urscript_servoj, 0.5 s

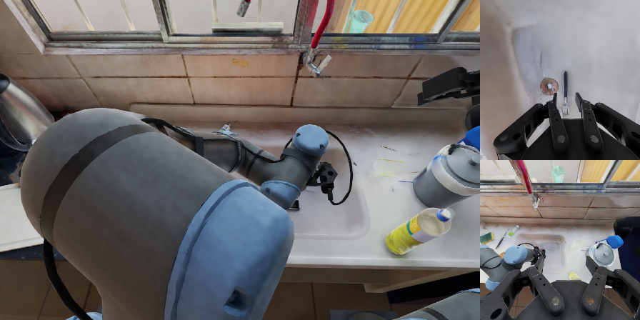R joints -72 -54 -113 -76 83 14, 377 -331 521, 47 2 -88, 3 -100 -1, 88. L joints -123 -119 -112 -39 90 59, 388 -132 81, 0 0 -100, -100 6 0, 41. Camera 44 16 846, 53 1 -85, 2 -100 0
servoj([-1.2479, -0.9469, -1.9671, -1.3249, 1.4450, 0.2440]) # right
rq_move(0) # right
servoj([-2.1478, -2.0753, -1.9547, -0.6835, 1.5699, 1.0327]) # left
rq_move(135) # left

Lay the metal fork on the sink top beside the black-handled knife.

servoj([-2.1483, -2.1096, -1.9653, -0.6398, 1.5700, 1.0305]) # left
rq_move(136) # left
